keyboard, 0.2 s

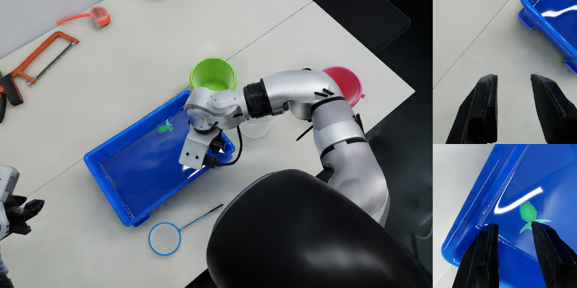R -17 654 205, 5 98 -18, -93 11 35, 30. L -337 537 67, 4 89 45, 98 5 -18, 31. Camera 726, 0 95 31, 100 0 0

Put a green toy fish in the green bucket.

-
